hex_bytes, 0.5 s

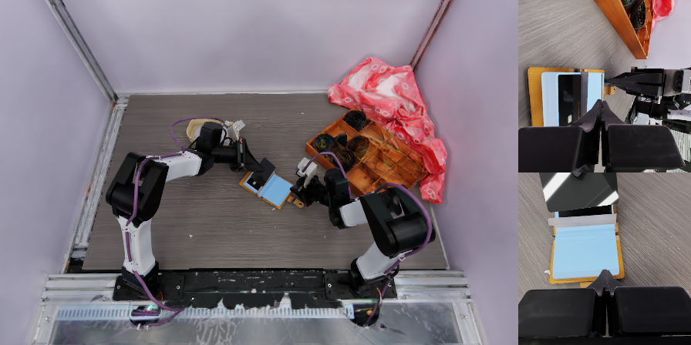R 96 938 464, -73 39 56, 61 1 79, 0. L -15 886 518, 89 41 19, 45 -85 -28, 1. Camera 966, -1 87 49, 100 2 0

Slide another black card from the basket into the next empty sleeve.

7EB7FD7FB7FE7E5815FFF7D57E382D7FD7F7803FFF
